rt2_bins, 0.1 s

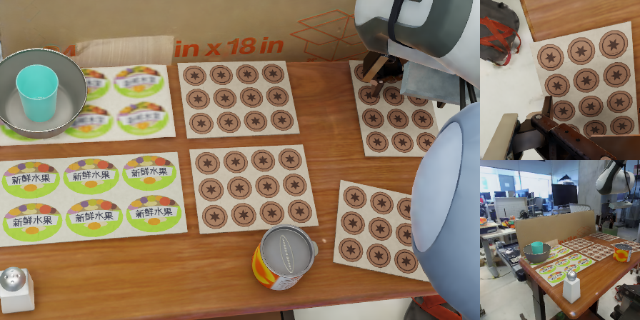R 649 -230 48, 0 -4 -100, 18 98 -4, 87. Camera 159 196 861, 43 -20 -88, -8 -98 19

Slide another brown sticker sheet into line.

0 129 127 126 128 127 128 1
